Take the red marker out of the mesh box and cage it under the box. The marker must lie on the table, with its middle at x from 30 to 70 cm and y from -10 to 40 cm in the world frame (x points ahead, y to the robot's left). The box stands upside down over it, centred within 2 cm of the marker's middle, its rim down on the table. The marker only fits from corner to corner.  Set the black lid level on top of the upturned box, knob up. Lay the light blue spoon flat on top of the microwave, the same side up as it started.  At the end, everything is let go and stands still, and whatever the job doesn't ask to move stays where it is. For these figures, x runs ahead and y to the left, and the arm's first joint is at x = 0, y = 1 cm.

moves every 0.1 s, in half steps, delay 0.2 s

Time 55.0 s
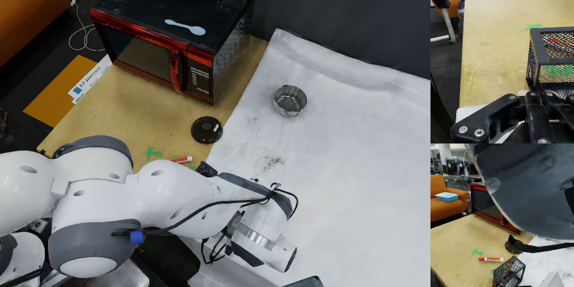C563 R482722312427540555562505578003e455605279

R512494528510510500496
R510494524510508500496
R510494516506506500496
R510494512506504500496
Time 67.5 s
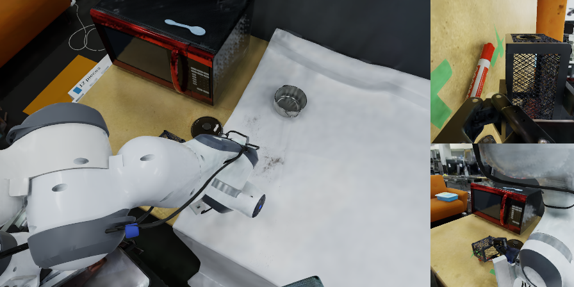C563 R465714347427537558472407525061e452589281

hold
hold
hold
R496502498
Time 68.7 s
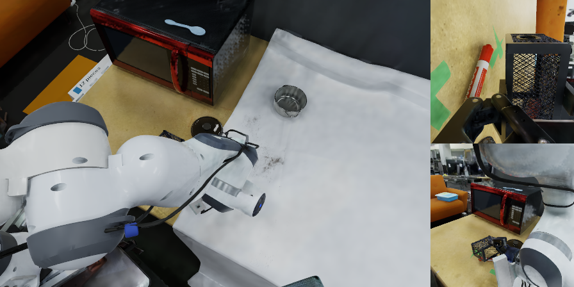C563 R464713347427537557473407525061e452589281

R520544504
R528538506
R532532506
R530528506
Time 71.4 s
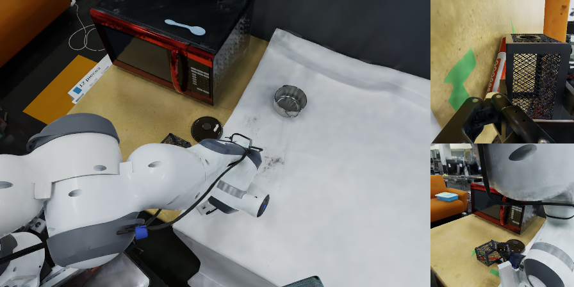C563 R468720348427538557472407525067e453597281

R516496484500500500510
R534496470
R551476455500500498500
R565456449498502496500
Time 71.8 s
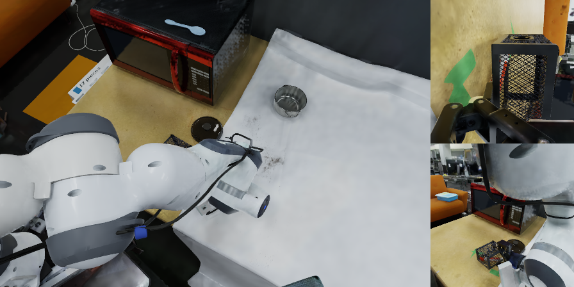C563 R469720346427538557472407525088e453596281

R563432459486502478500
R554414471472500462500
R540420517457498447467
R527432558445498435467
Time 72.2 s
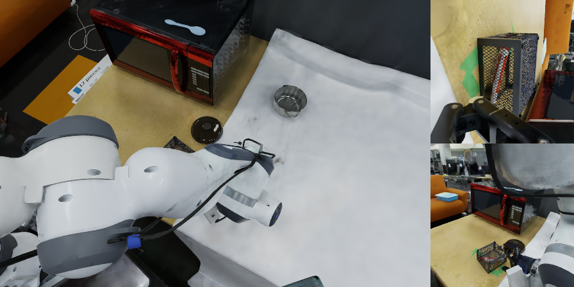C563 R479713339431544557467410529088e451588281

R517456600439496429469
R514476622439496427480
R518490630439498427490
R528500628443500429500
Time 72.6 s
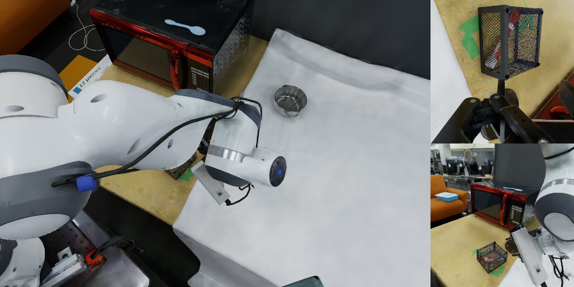C563 R485703351450577540442436550054e440570292

R540504624445500429500
R548506621447500431500
R547532599459500443500
R547558583469500454500
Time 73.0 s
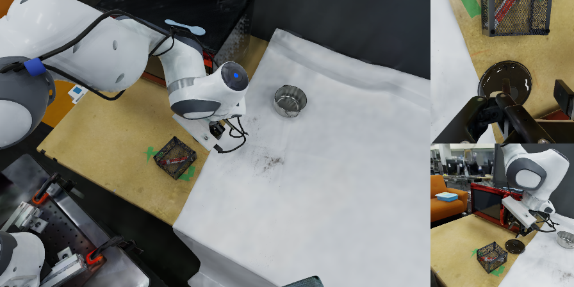C563 R487700373484598510425481563054e423564312

R545588551484500470500
R546606525492500482500
R542594511496500490500
R538570510498500492500
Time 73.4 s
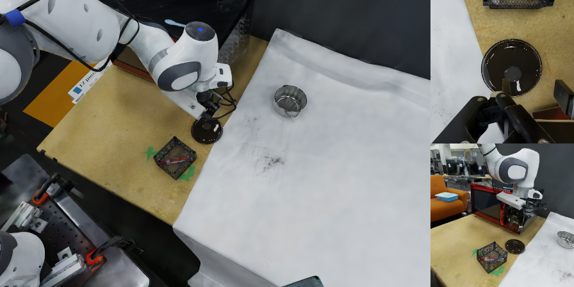C563 R488705380497600500424497564054e417568321

R530546518502498494500
R524528524502498494500e520534504
R520522524504498496500
R516522522
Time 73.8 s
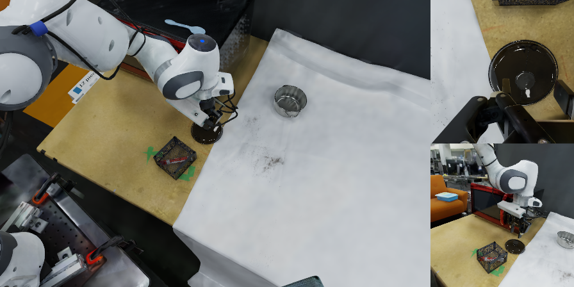C563 R491711378498600498424500565054e418573323

R512524522
R510524518
R506520514
R504512510
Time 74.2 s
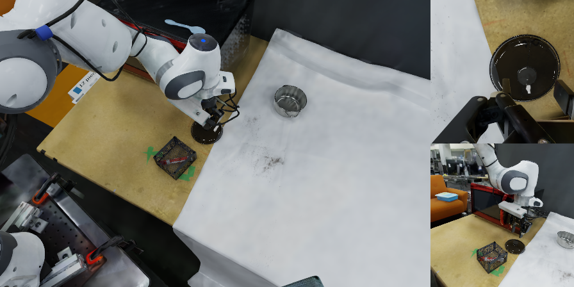C563 R493713380499600499423500564054e420575323

R502504506
hold
R500494498
R498494496
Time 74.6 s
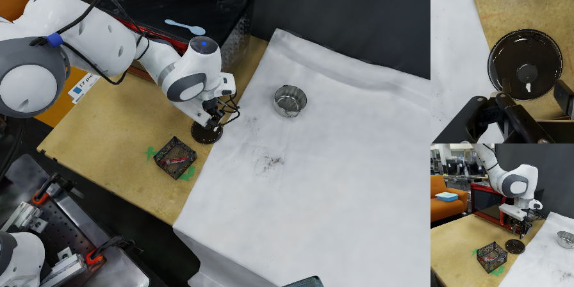C563 R493715381500600500423500564054e421577323

R496496496
R496496496
R496496496
R496496496
R496496496
R496496496
R496508496
R494520496
R494544498
R494568500
R498578502
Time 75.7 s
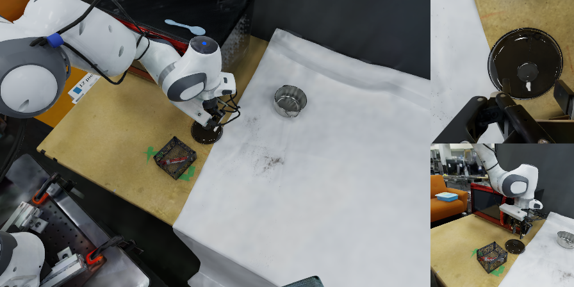C563 R493716381499600499423500564054e421579324

R504580506
R510568510
R512554514
R514536516
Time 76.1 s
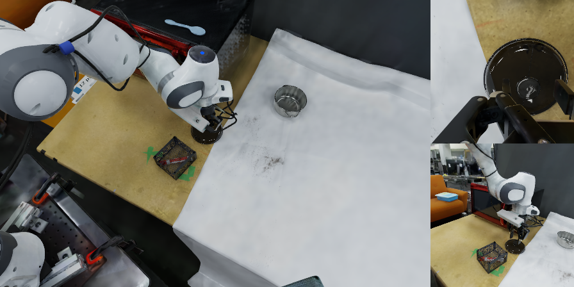C563 R491726380499600498423500564054e422583325

R512522516
R512514516
R510512514
R508512512
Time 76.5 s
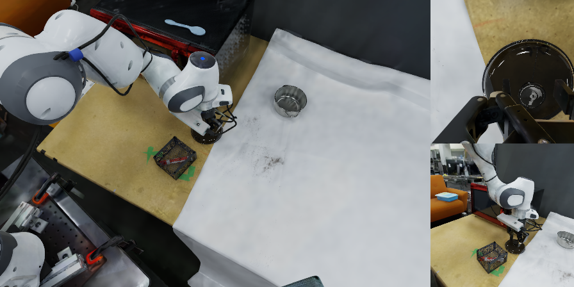C563 R492728380499600498423500564054e423586325

R508514510
R506512508502502498460
R504510506502502498460
R502506506502500500460
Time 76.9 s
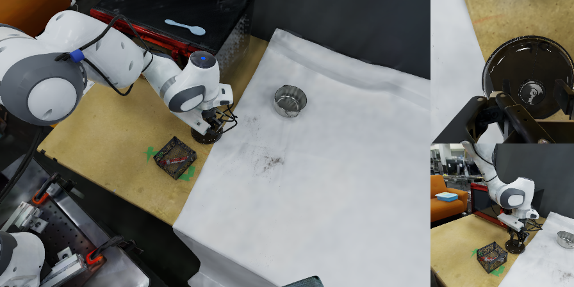C563 R492729381500600499423500564046e423587325

R500500504500500500460
R500494502500500500468
R498494500500500500468
R492484494500500500468
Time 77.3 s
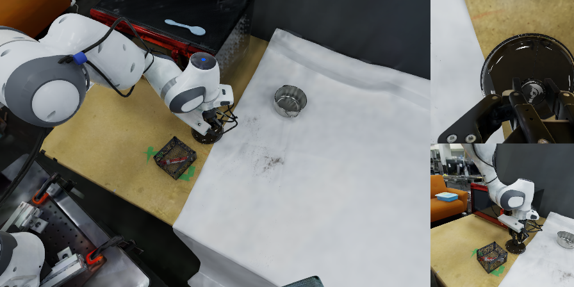C563 R493729382500600500423500564031e423587326

R488474488
R488438488
R486400486
R484356484
R482326480
R451342445494498504490
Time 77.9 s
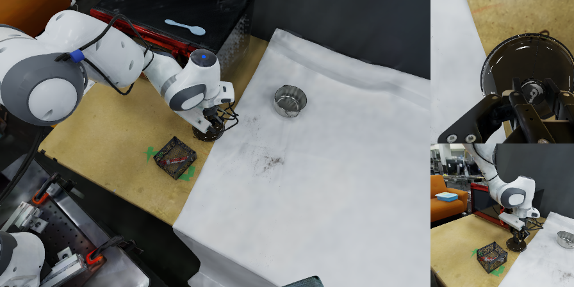C563 R495723384502600502424500565031e422583324

R423370411492498506490
R388418369490496506490
R364454340490496504490
R354472328492494502490
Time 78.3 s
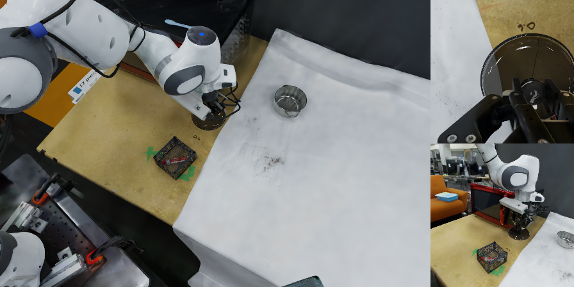C563 R491704380501600503425499566031e418568320

R350478324494494500490e439376421
R368490350496494500490e455404433
R388500375498494500490
R423516417500494502490
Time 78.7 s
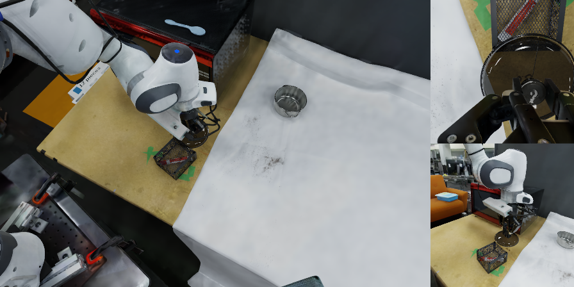C563 R475705360500600500425500566031e413556315

R451530447500494502490
R472528468500494502490
R486528480500494500490
R490522484
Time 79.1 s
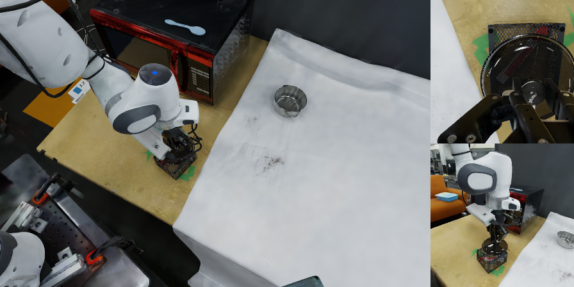C563 R467710352500600499425500566031e412553312

R490518486
R492510488
R494502490
R494500490
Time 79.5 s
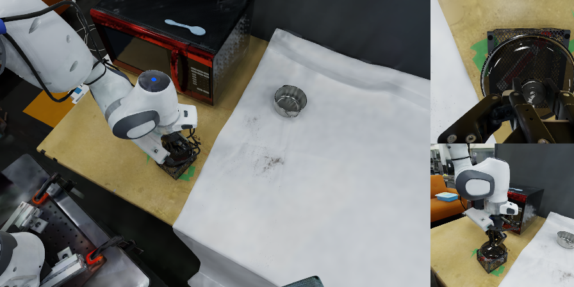C563 R466713351500600499425501566031e413555313

R494498490
R494498490
R494498490
R494498490
R494498490
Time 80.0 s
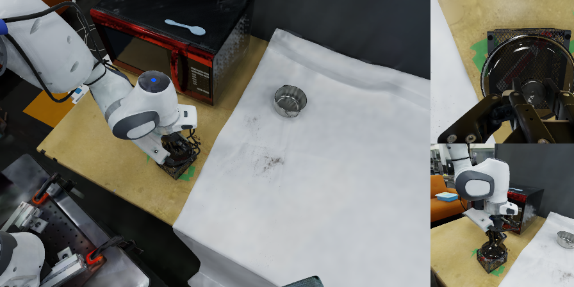C563 R466713351500600499424501565031e413555313

R494498492
R494498492
R492498492
R494498492
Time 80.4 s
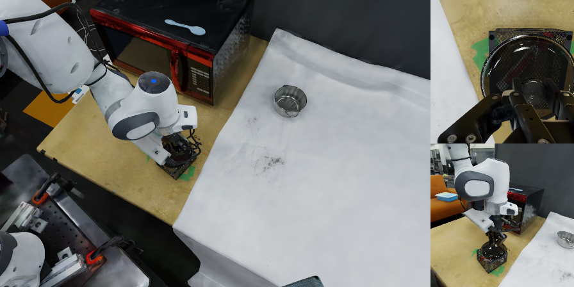C563 R466713351500600500423500564031e413555313

R494498494
R496496496
R498496500
R502494504
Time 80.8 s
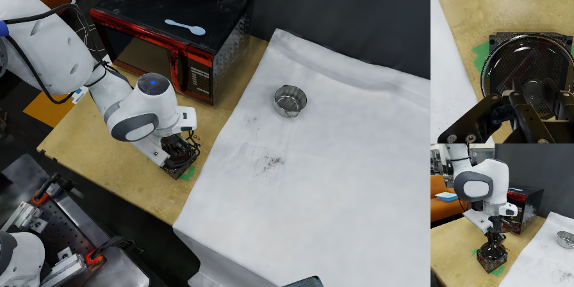C563 R465714349500600499423500564031e413555313

R502494506
R502494506
R502494506502500500540
R502494504500500500540
R500492502500500500540
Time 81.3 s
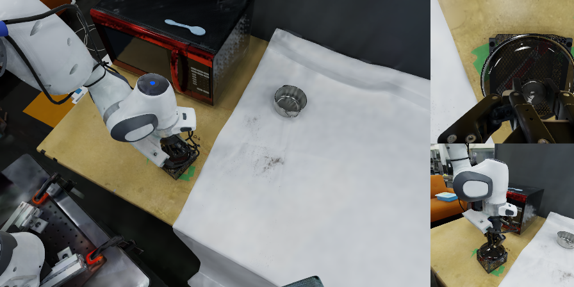C563 R465713350500600499423500564035e413555312

R498492498500500500540
R492470490500500500539
R486448484500500502529
R488410486498500502519
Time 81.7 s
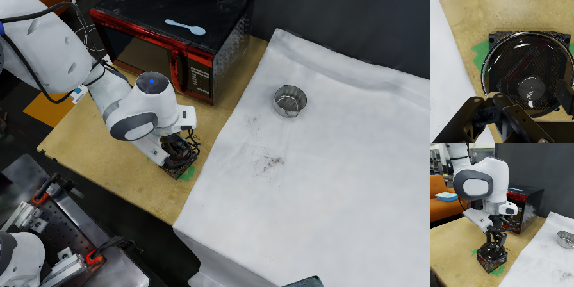C563 R466712350500600500423500564068e412553311

R490380486498500502510
R492380486
R488390488
R486430486
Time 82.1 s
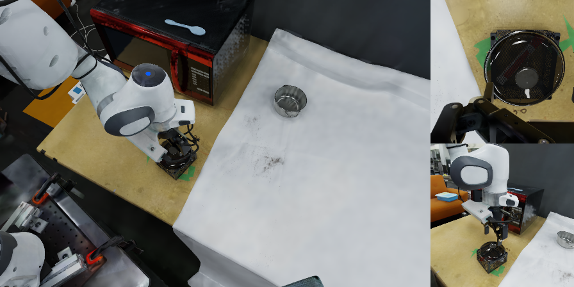C563 R466699350500600502423499564088e408546306

R486466486494502500500
R490492486492502500500
R492504486492502500500
R496506490492502500500
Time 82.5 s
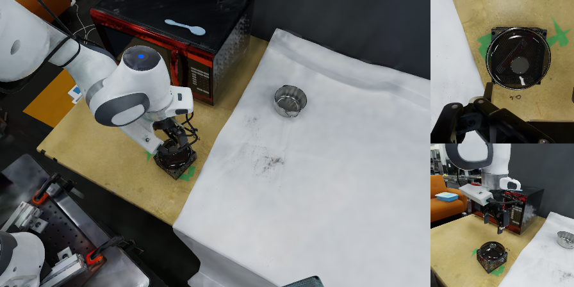C563 R464690350500600503423498563088e403540300

R500504492492504500500
R502504496494502500500
hold
R504502502
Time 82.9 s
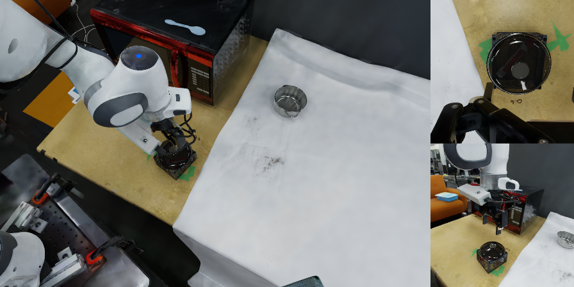C563 R463690348500600500423500564088e402539300

R504502502
R506502504
R506502504
R504504504
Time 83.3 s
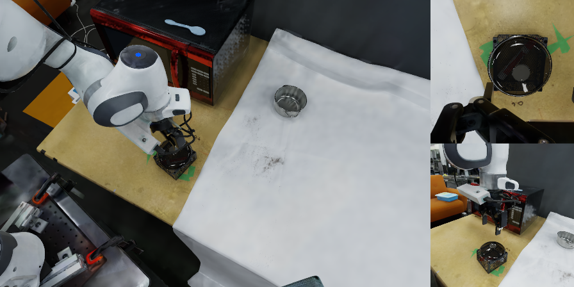C563 R463690348500600500423500564088e402540300

R504504502
R502506500
R502504500
hold
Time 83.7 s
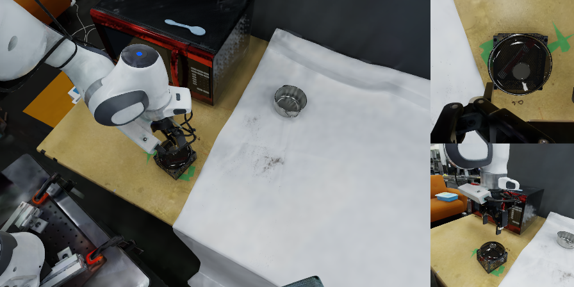C563 R464690348500600499423500564088e402540300

hold
hold
hold
hold
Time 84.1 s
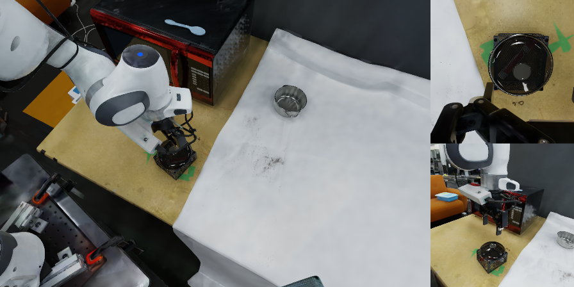C563 R464691348500600499423501564088e402540301

hold
hold
hold
hold
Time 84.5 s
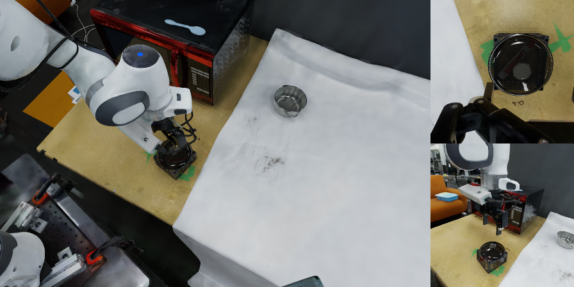C563 R464691348500600499423501564088e402540301

hold
hold
hold
hold
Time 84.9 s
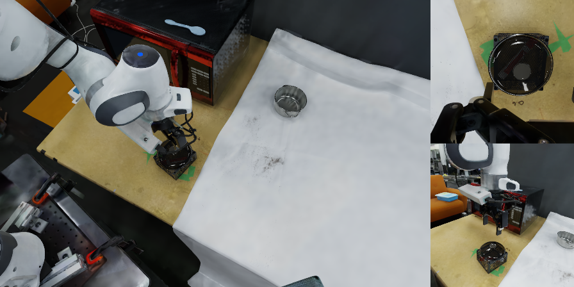C563 R464691348500600499423501564088e402540301

hold
hold
hold
hold
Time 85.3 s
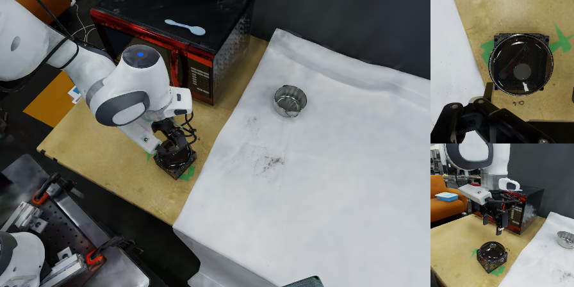C563 R464691348500600499423501564088e402540301

done
